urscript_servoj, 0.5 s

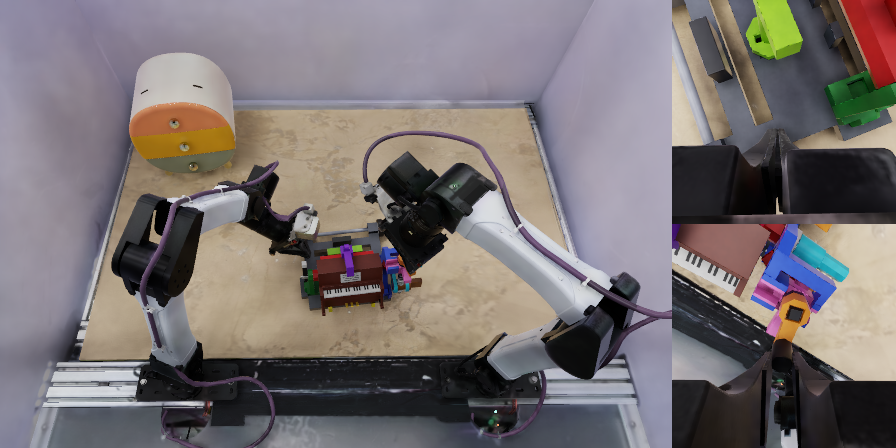R joints 44 82 84 -80 0 5, 176 -134 212, 14 15 -98, 62 -78 -3, 16. L joints -21 108 62 -33 53 76, 279 71 40, -20 -79 -58, -97 22 3, 0. Camera -162 13 966, 49 -1 -87, -1 -100 0
servoj([0.7611, 1.4267, 1.4681, -1.3942, -0.0009, 0.0933]) # right
rq_move(210) # right
servoj([-0.3712, 1.8891, 1.0834, -0.5836, 0.9317, 1.3218]) # left
rq_move(255) # left

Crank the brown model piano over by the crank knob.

servoj([0.7574, 1.5304, 1.5470, -1.3411, -0.0403, 0.1066]) # right
rq_move(255) # right
servoj([-0.3685, 1.9217, 1.0601, -0.5894, 0.8480, 1.3196]) # left
